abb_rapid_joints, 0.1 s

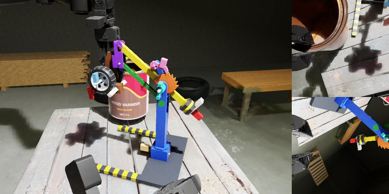R joints 115 -119 -70 -67 -25 -46 -21, 567 -283 133, 80 59 -12, 48 -51 71, 33. L joints 77 117 78 -121 4 40 -85, 426 254 212, -1 1 -100, -94 34 1, 15. Camera 424 -588 467, 16 90 -41, 99 -17 0
T_ROB_R: MoveAbsJ [115.1,-118.6,-69.6,-67.2,-24.5,-46.4,-20.8], vmax, fine, tool0;
T_ROB_R: g_MoveTo 33.2;
T_ROB_L: MoveAbsJ [76.6,117.5,78.2,-120.9,3.7,39.6,-84.8], vmax, fine, tool0;
T_ROB_L: g_MoveTo 14.6;

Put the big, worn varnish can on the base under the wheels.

T_ROB_R: g_MoveTo 34.2;
T_ROB_L: MoveAbsJ [75.2,111.5,76.9,-133.4,3.1,44.1,-85.4], vmax, fine, tool0;
T_ROB_L: g_MoveTo 0.0;
